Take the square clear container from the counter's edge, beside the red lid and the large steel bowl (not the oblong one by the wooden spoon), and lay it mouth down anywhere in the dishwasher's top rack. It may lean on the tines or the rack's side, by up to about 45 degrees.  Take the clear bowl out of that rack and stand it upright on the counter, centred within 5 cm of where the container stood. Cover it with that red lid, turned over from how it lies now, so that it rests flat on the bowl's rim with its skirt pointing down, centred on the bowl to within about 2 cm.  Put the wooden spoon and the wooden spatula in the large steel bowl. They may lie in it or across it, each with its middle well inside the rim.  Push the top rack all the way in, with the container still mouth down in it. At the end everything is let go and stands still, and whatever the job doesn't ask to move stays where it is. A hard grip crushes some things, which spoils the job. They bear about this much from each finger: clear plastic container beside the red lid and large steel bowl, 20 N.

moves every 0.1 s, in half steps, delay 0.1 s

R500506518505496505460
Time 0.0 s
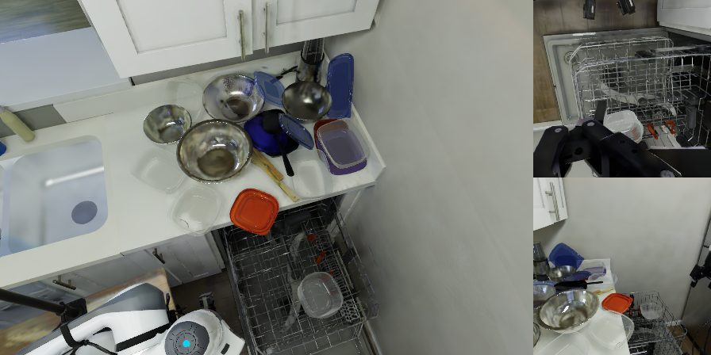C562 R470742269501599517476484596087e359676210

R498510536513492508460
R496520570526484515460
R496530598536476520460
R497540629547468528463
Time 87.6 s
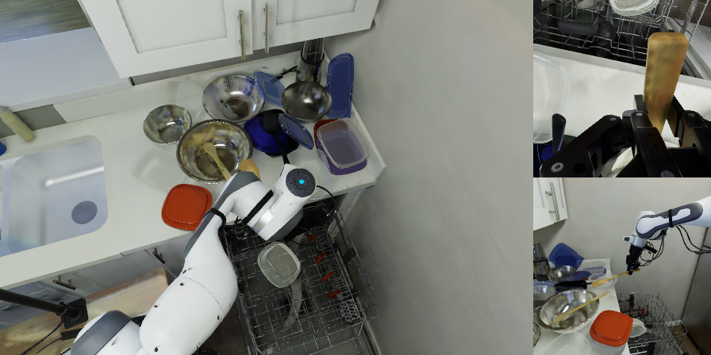C562 R509749356489597522413501450023e447664245

R411510641490502497490
R419526643490500497490
R423538644488500499490
R434546635486500498490
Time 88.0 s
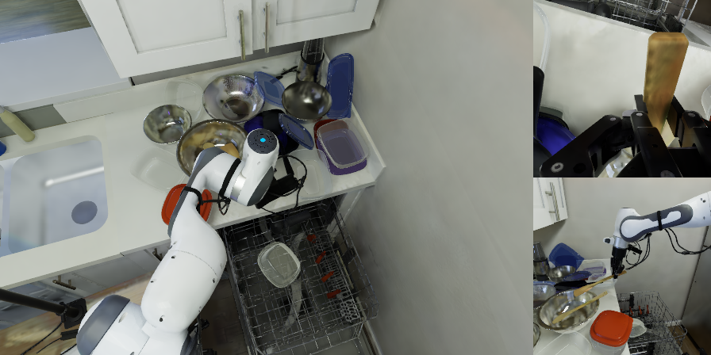C562 R492748375494599515415502447023e448667255

R443550626486500498490e534584621
R459552606488502499490e523580609
R471554589490502499490
R486556567492504499490
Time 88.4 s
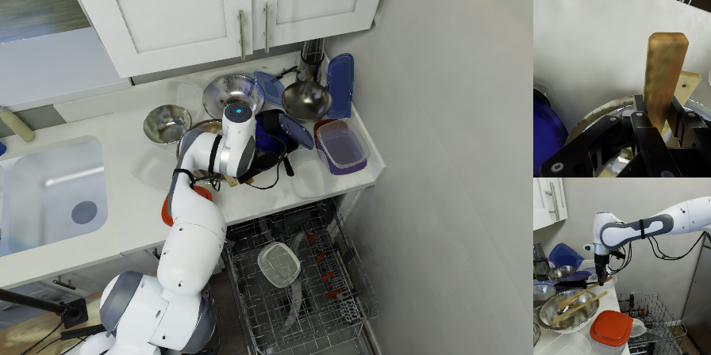C562 R481754391496600507417501444023e452676270

R496562550494504499490
R504556537496506500490
R507550529496506500490
R505536523498506500490
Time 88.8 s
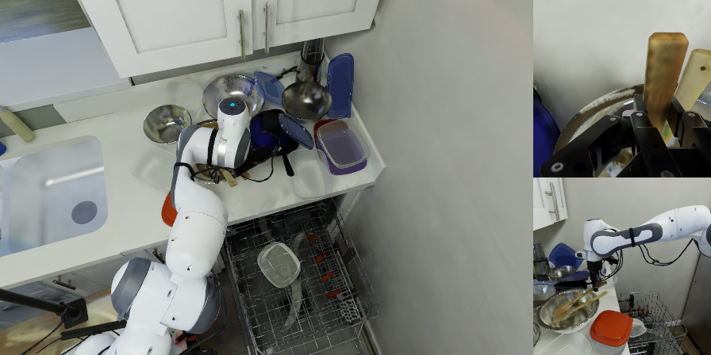C562 R478761396497600503418500443023e452682277

R506524519498506500490
R504516517500506500490
R506512515500506500490
R507512513500506498521
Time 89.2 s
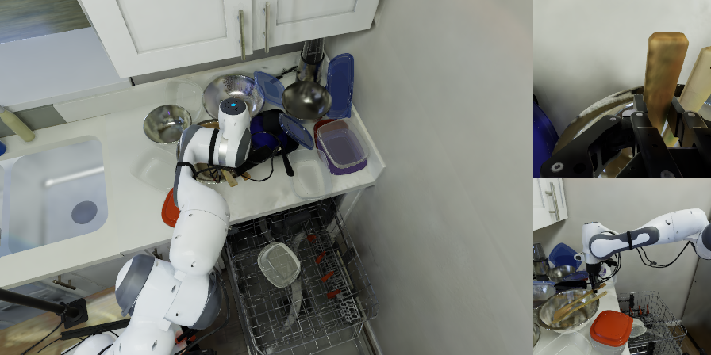C562 R478764397497600502418499443023e453684279

R505512513500506498521
R505514513500506500521
R503512510500506500515
R503510508500504500506
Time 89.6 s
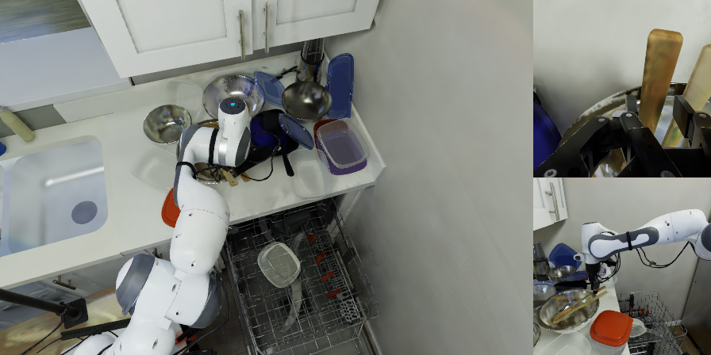C562 R478764398498600502417500444041e453684280

R502506504
hold
hold
R500496498
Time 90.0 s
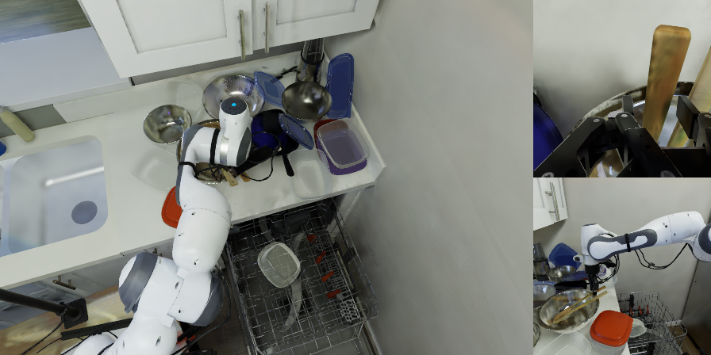C562 R479766399498600502416500445045e454686281

R500496498
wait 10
R500472498
R500448498
R506426481502504502460
R510416463503508506460
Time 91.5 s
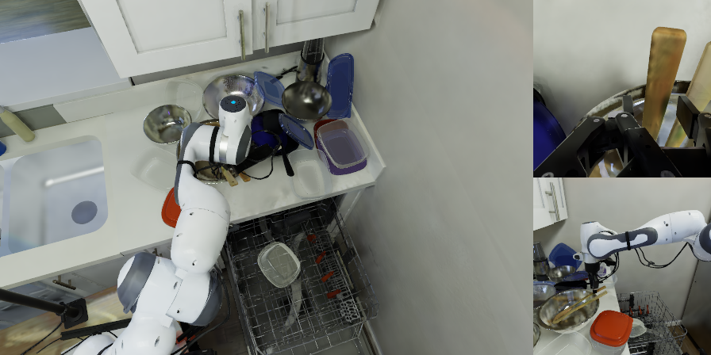C562 R479762399499600502416500446044e453685280

R526440416506518515460
R541468374508528521467
R553498337507534525476
R560514320509538525485
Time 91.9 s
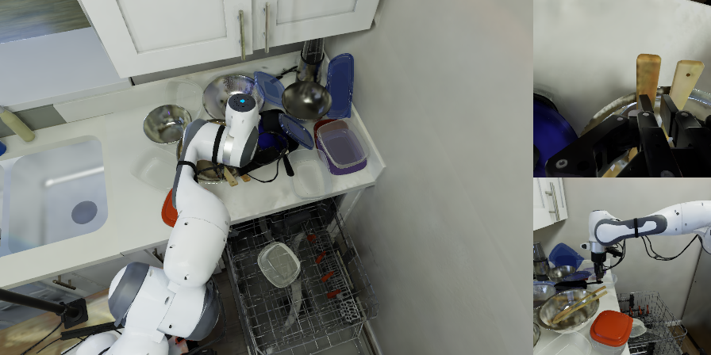C562 R484751389493600504411496454009e452678272

R556524315509538523495
R550526315510540521500e412412393
R548532316510540519500e397422415
R547536320508542517500
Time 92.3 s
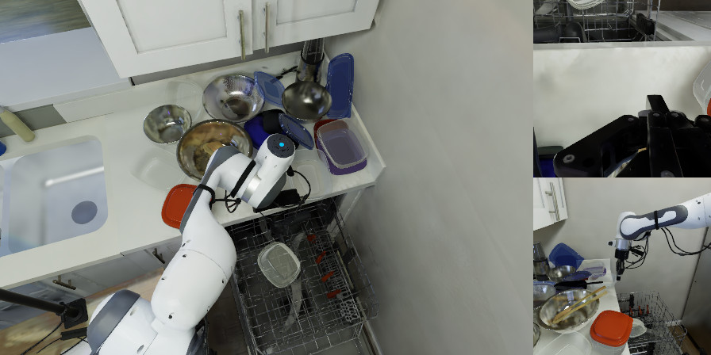C562 R494752364479597511406483472000e449667254

R553548323508544515500
R555556325510546515500
R556570333510546517500
R555578337512546520500
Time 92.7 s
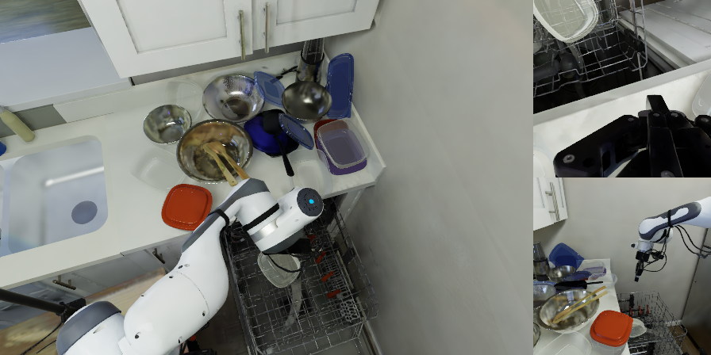C562 R503757338470594519405471492000e440661246

R554590347512548520500
R553598355512548522500
R553604361514548522500
R552608369514548522500
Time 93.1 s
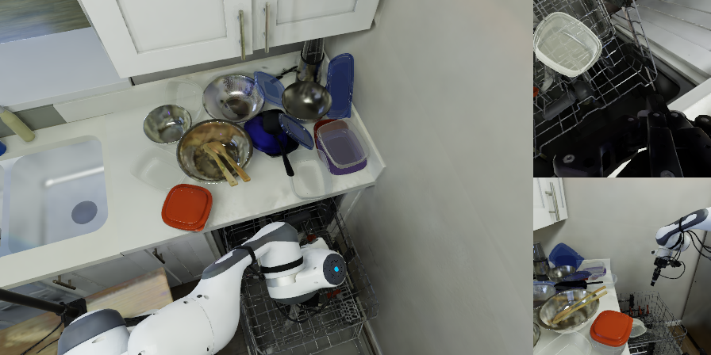C562 R511769314465589529409460514000e439660241

R553610375515548524500
R555612378515548524500
R559614378517550524500
R561614378517550524500
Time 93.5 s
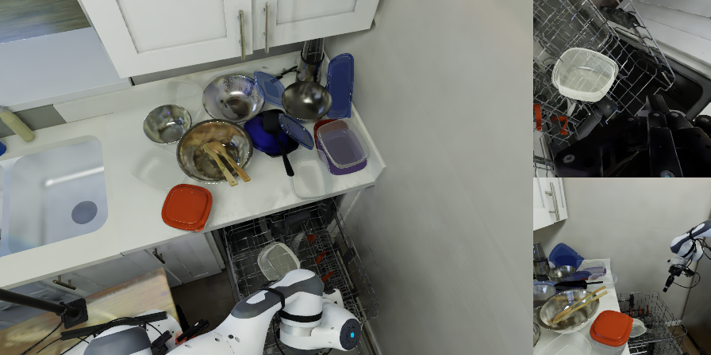C562 R518783292463584540421449533000e447663233

R562614380517550524500e593564426
R564612381517550524500e593574424
R570612385517550524500
R572614388517548524500
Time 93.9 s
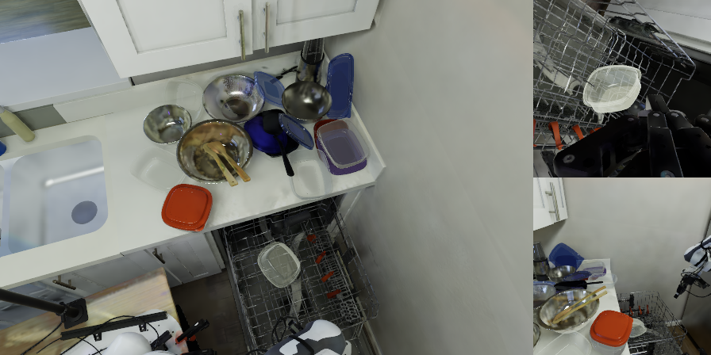C562 R525799271464577553439438549000e458670223

R568628399517548524500
R565640407517548526500
R556658432517544526500
R552672454515540524500
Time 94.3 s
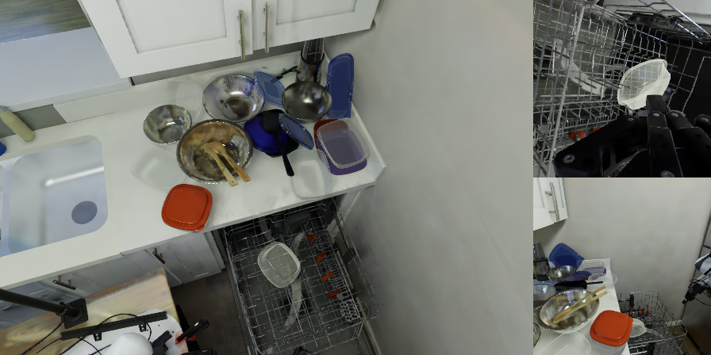C562 R532816253469570564457430557000e469683212

R542684483514534520500
R536692504510530515500
R532680516509526511500
R528664519507524509500
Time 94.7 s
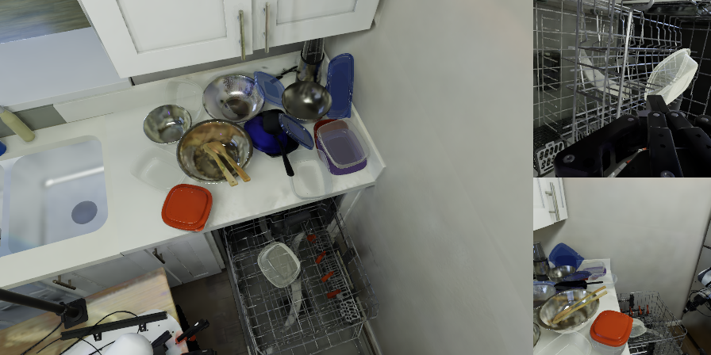C562 R535840248471564571472423558000e479702204

R528630515503520506500
R527602511501516506500
R525564509502514504500
R523538507500512502500
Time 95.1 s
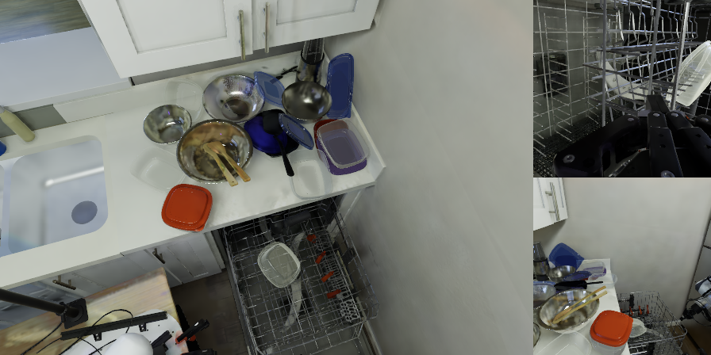C562 R536857250474562574479421558000e484717202

R520522504500510502500
R516516504500508500500
R512514503500508502500
R507516505500508502500
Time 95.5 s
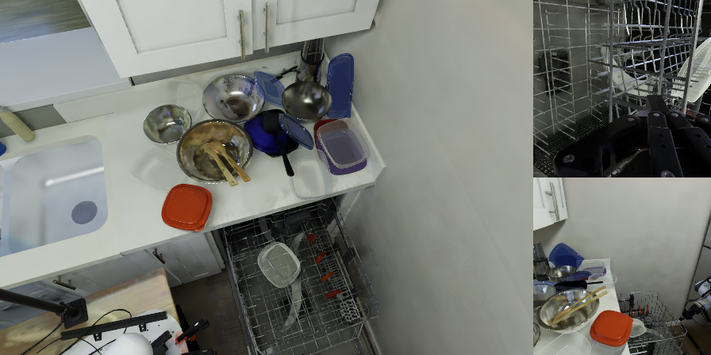C562 R537859250475562575479421558000e485720202

R504516504500506502500
R504514502
R502510500
R502504500
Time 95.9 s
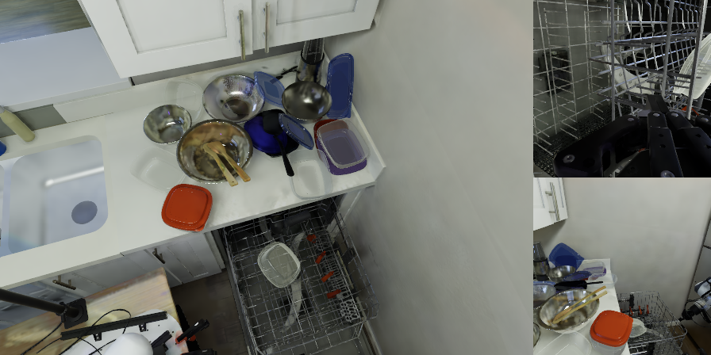C562 R538861251476561575482421558000e485722202

hold
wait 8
R492498519
R485498541
R482498550
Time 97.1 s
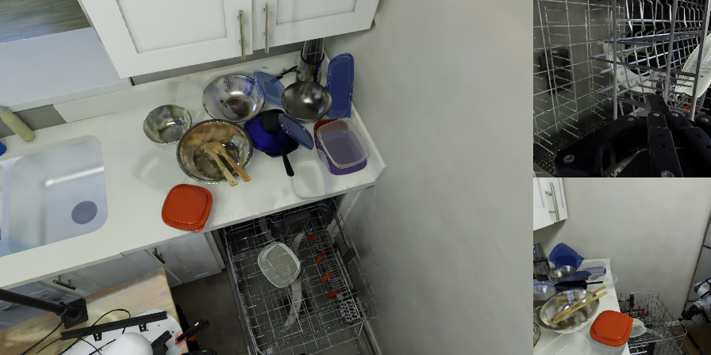C562 R538861251476561575482421559000e485722202

R480496554
R480494546
R482490536
R479488542
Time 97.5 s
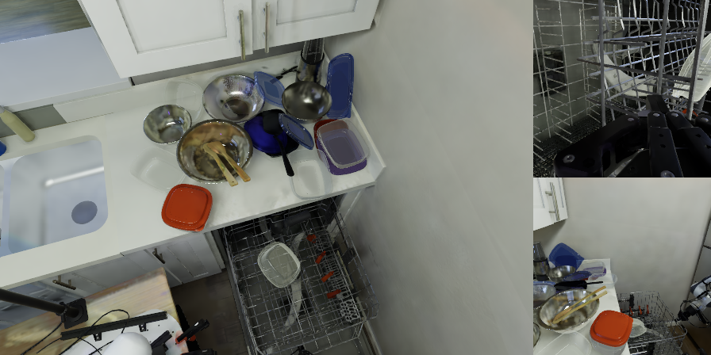C562 R537863258476562575482421559000e486722205

R473488557
R466488583504500500500
R458490604
R458492596
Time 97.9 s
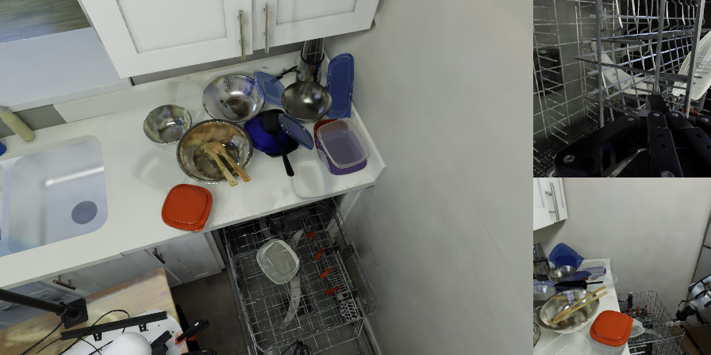C562 R536862262477562575482421559000e486721206

R458492600506498501500
R458492600506498501500
R458492602506498501500
R455492605506498501500
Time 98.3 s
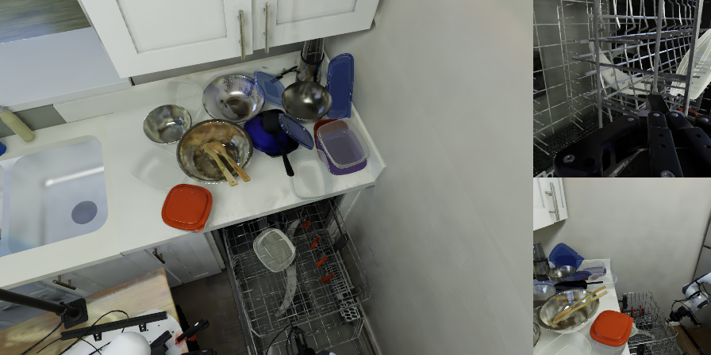C562 R532862277476560576483420558000e488720210

R455494609508498501500
R454494613508498501500
R462496586506498501500
R464498586506498501500
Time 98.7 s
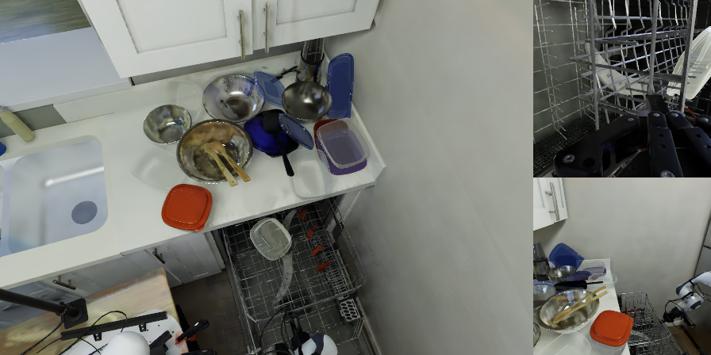C562 R527861290476559577483419557000e489720214

R463500588508500501500
R462500598508500501500
R466500581508500501500
R463500588508498499500
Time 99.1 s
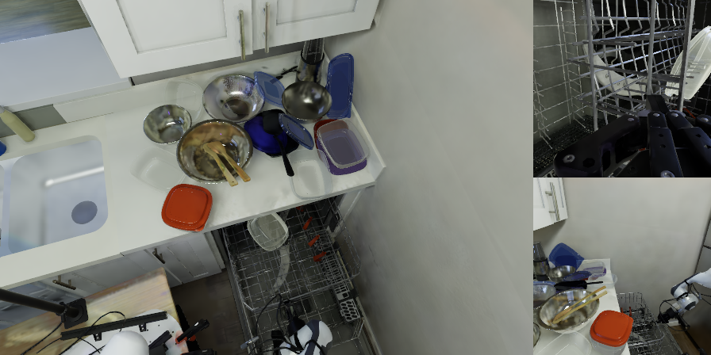C562 R524861299476558577484419556000e489721217

R463502592508498499500
R460502602508498499500
R466502583506498499500
R465502589508498499500
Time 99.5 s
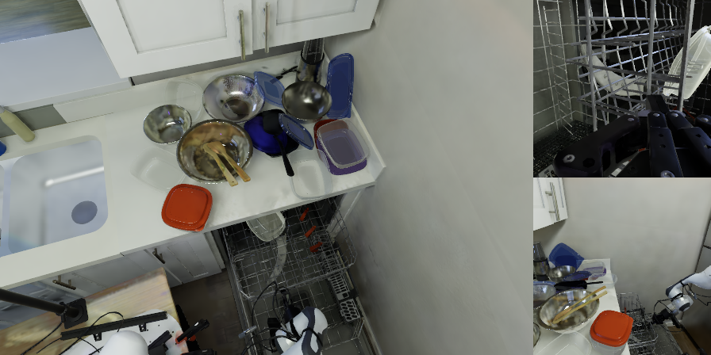C562 R520861312475557579485418555000e490723221

R465502593508498499500
R464502600508500499500
R470502581508500499500
R470502587508498499500
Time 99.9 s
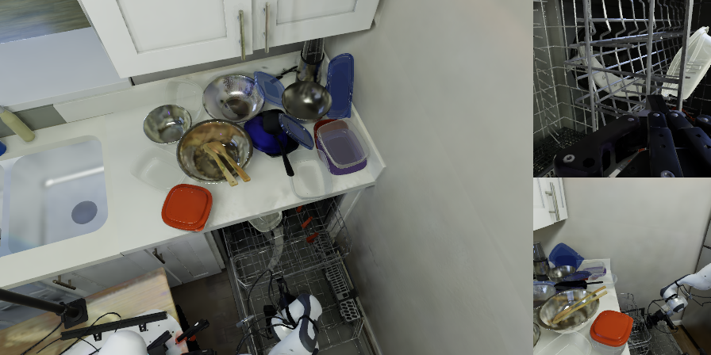C562 R516861322475556579485417554000e491725225

R469502593508498499500
R474504602508500497500
R480504584508500497500
R477504592508500497500
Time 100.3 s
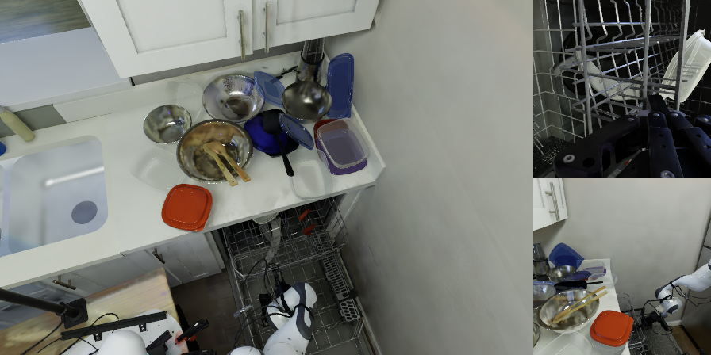C562 R512860331474555580485416553000e492727229

R477504596508500497500
R474504604510500499500
R480504584508500499500
R479504590508500499500
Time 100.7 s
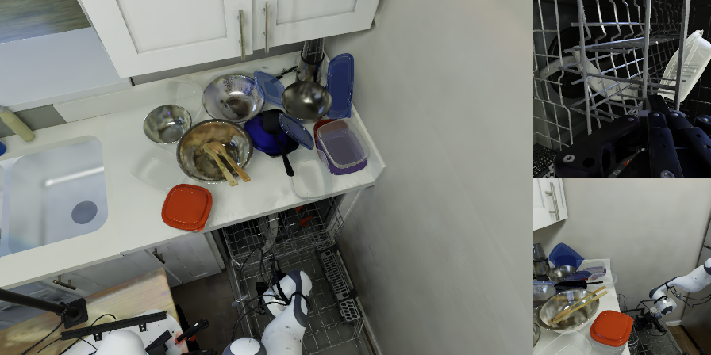C562 R509860344474553580486415551000e492731235

R477504596508502499500
R476504604508502499500
R480504586508502499500
R479504590508502499500
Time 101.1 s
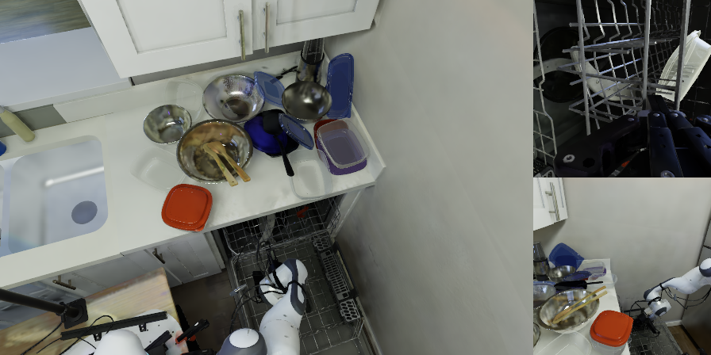C562 R506860353473552581486415550000e492734240

R479504594508502499500e491540555
R476506602508502499500e487540563
R473506610508500499500
R472506616508500499500
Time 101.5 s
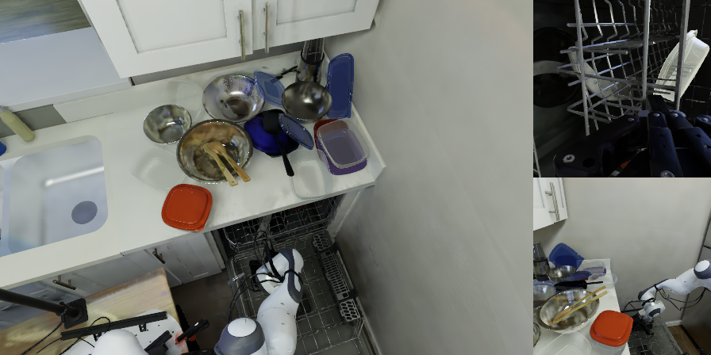C562 R502860366473550582486414549000e491738248

R478506598508500499500
R482506586508502499500
R485506575506504501500
R492506553506504501500e486524537
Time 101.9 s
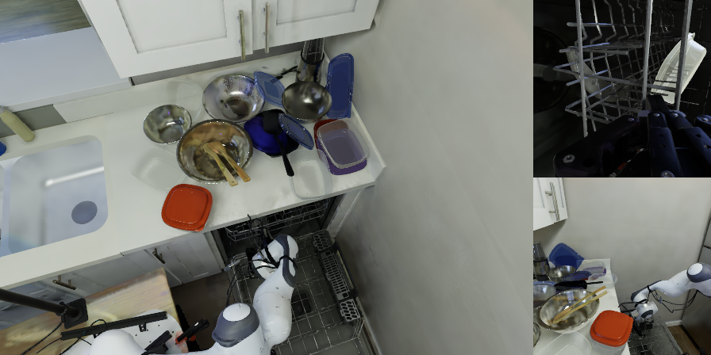C562 R498860378472549583485413546000e488741256

R494506550504504500500e485518539
R495506546
R497506542
R498506538
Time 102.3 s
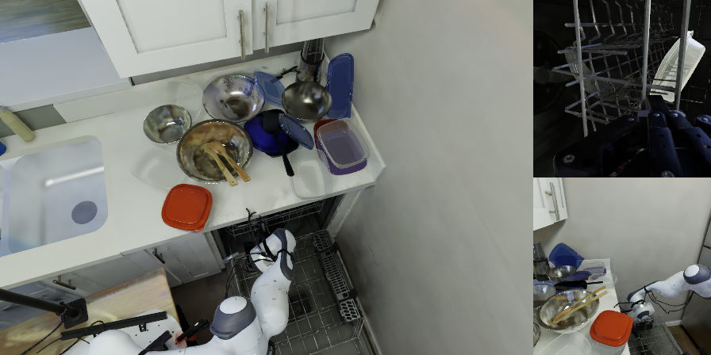C562 R496860384473548583486412546000e487742261

R498506536
R501506528
R501506526e487508529
R501506526e486506531
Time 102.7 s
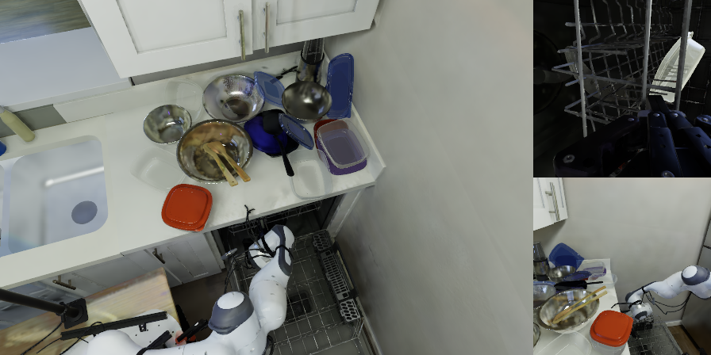C562 R495860388473548583486412546000e486743264

R501506526
R501506524
R504506519
R500500500500500500500
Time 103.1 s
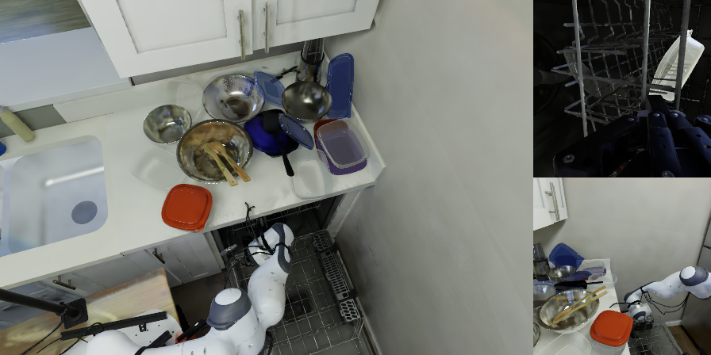C562 R494860390473548584487412546000e485743266

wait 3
R506500481
R513500459
R523496426500500500540
R533492393500500500540
R538476368500498498540
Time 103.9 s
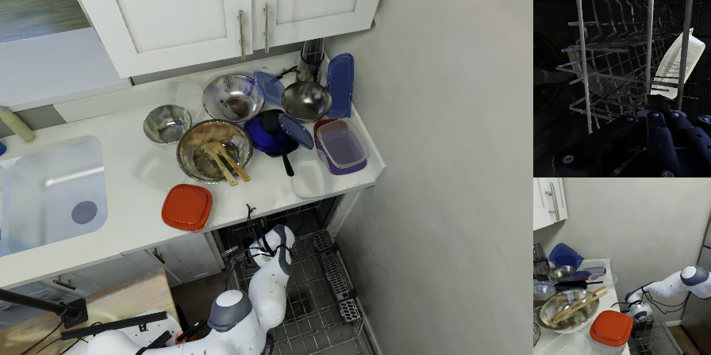C562 R496861386474548584488412547006e486742263

R537452359502496498540
R527434372504494498540
R517428389504492498540
R502436416504490498540
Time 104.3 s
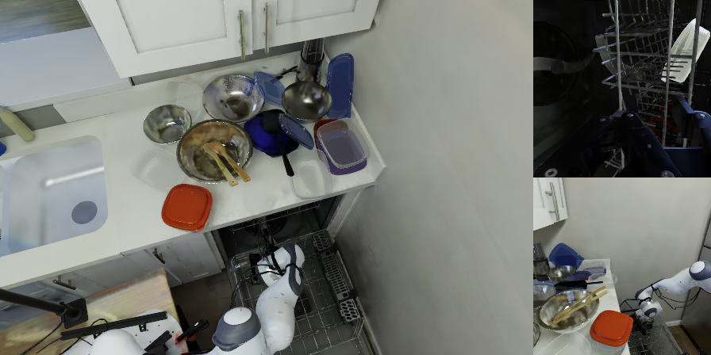C562 R504859369476549584490413548041e490737252

R491446437504490496540
R485462460502490496532
R483472476502490496523e499462490
R484478486504492496515e498470498
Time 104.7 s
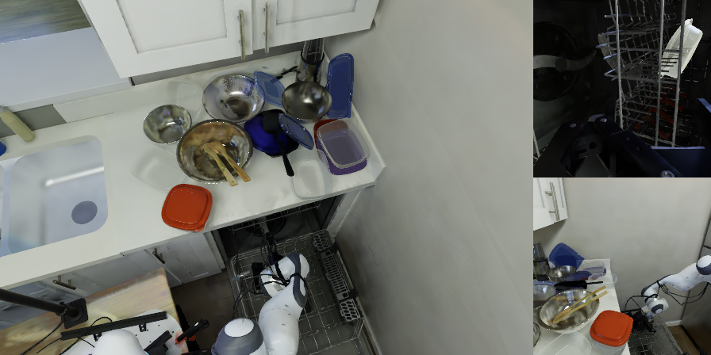C562 R506854361476549584490413548072e491730245

R487480490504492496506
R491482493504494496500
R493482495504494496500
R496484496502496496500
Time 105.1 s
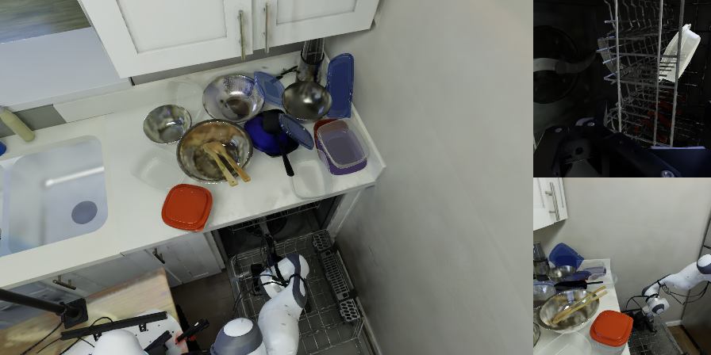C562 R504853359475548584489413547087e491728245

R498488498
R498494498
hold
hold
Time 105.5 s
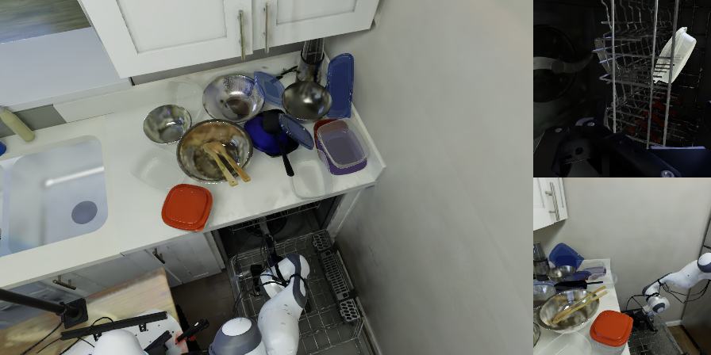C562 R504851359474548584487412546087e491726245

hold
hold
hold
hold
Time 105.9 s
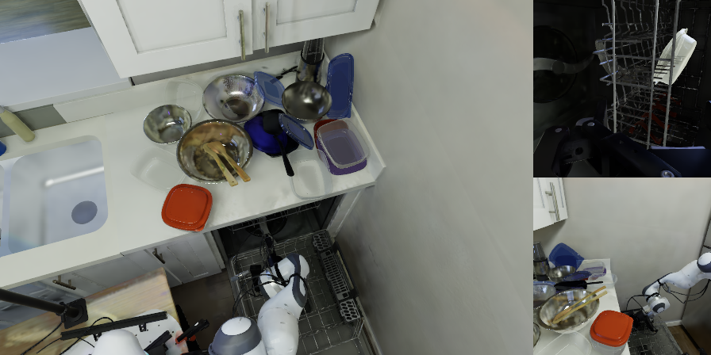C562 R503851358474548584486412546087e490725245

hold
hold
hold
hold
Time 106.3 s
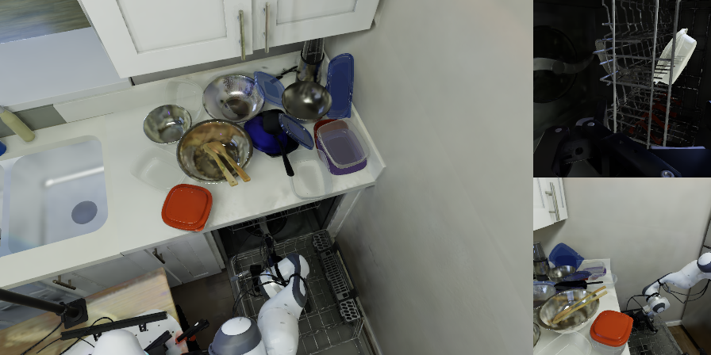C562 R503851358474548584486412546087e490725245

hold
hold
hold
hold
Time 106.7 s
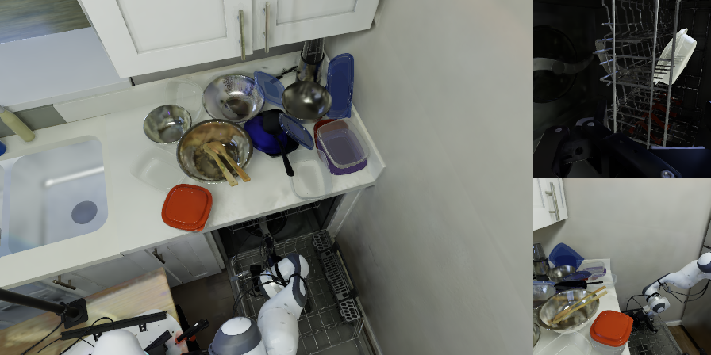C562 R503851358474548584486412546087e490725245

hold
hold
hold
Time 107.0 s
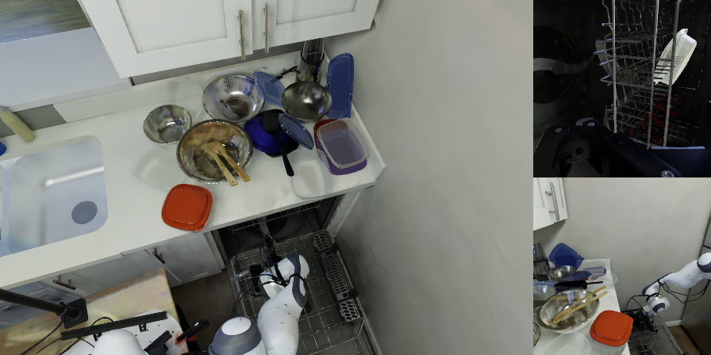C562 R503851358474548584487412546087e490725245

R504500502
R504498502
R504498502
done
